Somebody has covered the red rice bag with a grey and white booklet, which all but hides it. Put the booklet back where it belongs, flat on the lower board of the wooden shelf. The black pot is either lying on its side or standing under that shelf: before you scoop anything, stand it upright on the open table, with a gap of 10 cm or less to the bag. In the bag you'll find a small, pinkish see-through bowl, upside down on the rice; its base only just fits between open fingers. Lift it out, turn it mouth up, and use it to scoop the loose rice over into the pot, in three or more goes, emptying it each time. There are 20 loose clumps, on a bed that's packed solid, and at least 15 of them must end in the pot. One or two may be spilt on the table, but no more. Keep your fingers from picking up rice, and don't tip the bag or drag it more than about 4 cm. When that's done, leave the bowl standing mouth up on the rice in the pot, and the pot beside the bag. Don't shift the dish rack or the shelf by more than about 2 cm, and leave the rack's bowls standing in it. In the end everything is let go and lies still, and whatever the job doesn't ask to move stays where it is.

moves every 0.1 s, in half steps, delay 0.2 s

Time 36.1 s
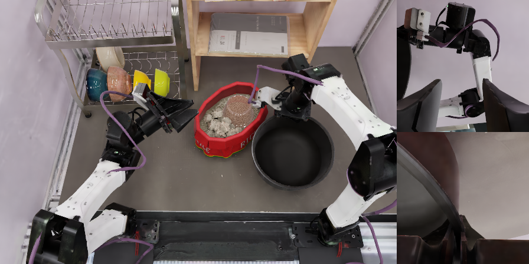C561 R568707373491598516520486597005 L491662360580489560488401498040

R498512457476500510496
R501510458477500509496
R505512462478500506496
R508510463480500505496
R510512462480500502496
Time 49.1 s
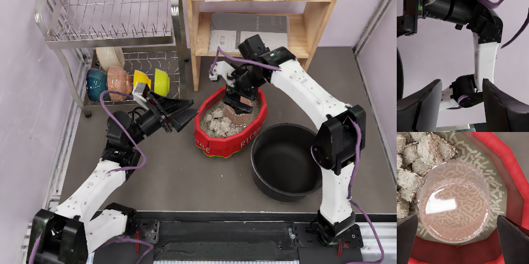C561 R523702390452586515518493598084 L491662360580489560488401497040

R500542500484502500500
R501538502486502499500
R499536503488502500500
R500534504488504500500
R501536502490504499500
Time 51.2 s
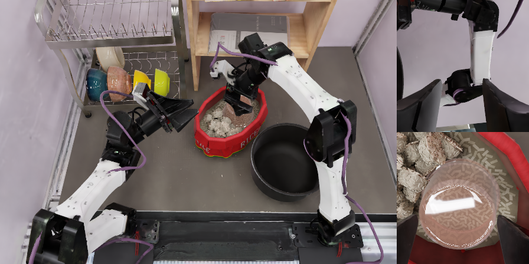C561 R524706389452587509520501598084 L491662360580489560488401497040

R498488501522500498500
R497492499518498499500
R499496498517498497500
R499496498514498496500
R499498498511498496500
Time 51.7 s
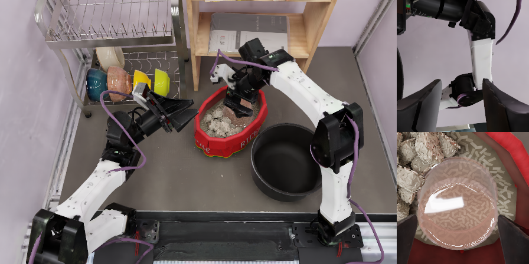C561 R524707389453587514521495598085 L491662360580489560488401497040

R499500498507498496500
R499502498505498497500
R499504498501498497500
R499506498496498498500
R501508497493498500500
R499508498488498500500
R496510498485498502500
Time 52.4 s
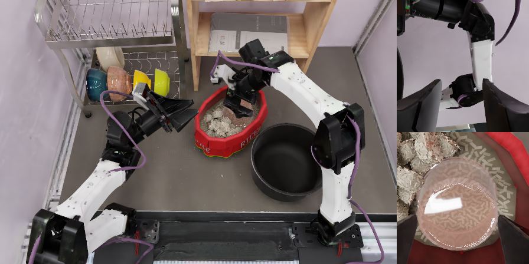C561 R524707389453587514521495598085 L491662360580489560488401497040

R495510499488498503500
R495508496492498502500
R495508496
R493508497
R493508497
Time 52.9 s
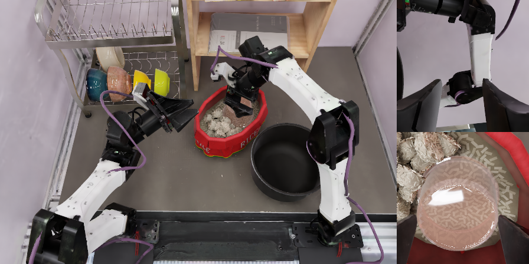C561 R524707389453588510521500598086 L491662360580489560488401497040

R493508497
R493508497
R493506497
R493506497498496501474
R493506497498498501474
R495506496498498501475
R495506496498498501475
R495506496498496501475
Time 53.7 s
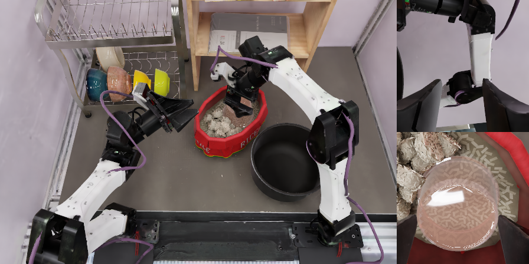C561 R524707389453588510521501598086 L491662360580489560488401497040

R496504498
R497502499
R499500498
R500498500
R500488500
R500480500
R498464497501498502490
R497448495
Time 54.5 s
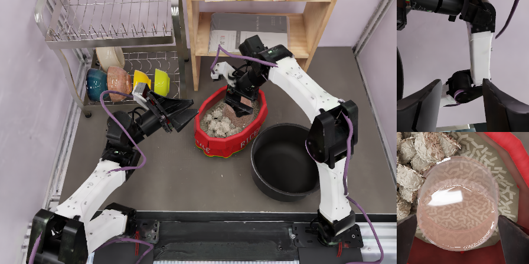C561 R524707390453588508521502598086 L491662360580489560488401497040

R496424493508498505490
R494400490510498506490
R495388484509498507490
R497384479508500505490
R498400469500502507490
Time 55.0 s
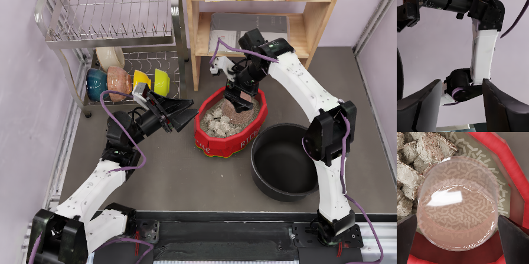C561 R523698391451587511521500598086 L491662360580489560488401497040

R501418458492506507490
R503438447479512512490
R503446442473520518490
R505452439466526525490
R505452439465530530490
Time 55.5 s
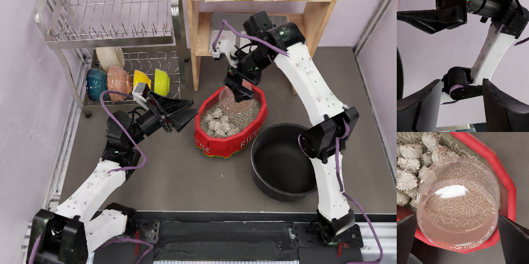C561 R522685388445583510524504597086 L491662360580489560488401497040

R514440441465534535490
R511420447471538541490
R504408456478540546490
R499410459478538546490
R497418464476538547490
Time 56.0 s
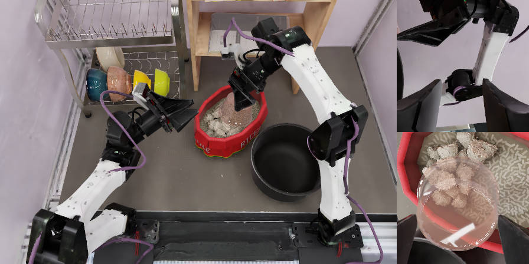C561 R523687380436577498538533586086 L491662360580489560488401497040

R495424473475538545490
R497430476474536546490
R497428479475536545490
R497426483475536545490 L508500502
R496422486477536544490 L517500506
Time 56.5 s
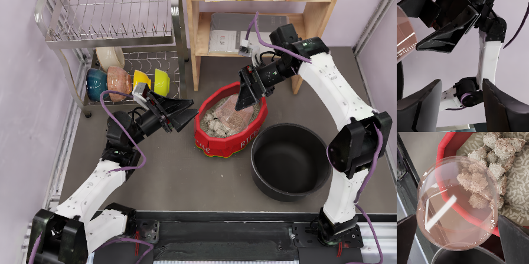C561 R524683374420560500547563562086 L491662360580489560488401497040

R497422488477536544490 L526500508
R497426488479534543490 L529496510
R498428489481532542490 L527490514504496500500
R499426494482532541490 L525486515506494499500
R500426496484530540490 L525486518506494499500
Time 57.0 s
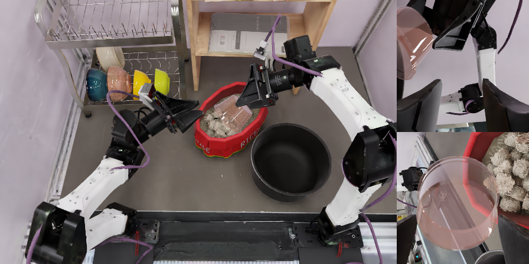C561 R524680371410544507543584534085 L495664360581491558489401501040

R501428495485530537490 L525488518506494499500
R503428493486530536490 L525486518506494499500
R504428495488530535490 L526486517508494498500
R503432498497522527490 L517484513508494498500
R503436501507514519490 L508484509508494498500
